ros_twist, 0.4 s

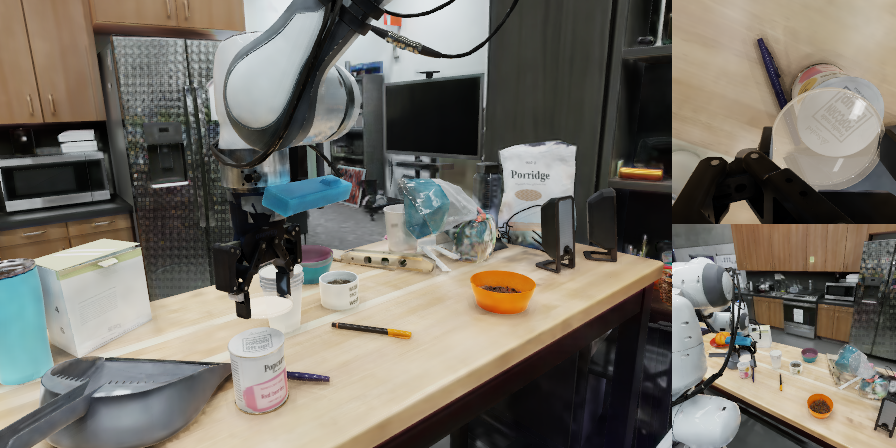R 483 251 133, -2 3 -100, -30 95 3, 78. Camera -26 522 390, 76 -60 -25, -63 -78 -4

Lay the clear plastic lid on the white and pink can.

twist: {linear: {x: -0.002, y: 0.019, z: -0.007}, angular: {x: 0.00, y: -0.01, z: 0.00}}
gripper: {position: 0.038}
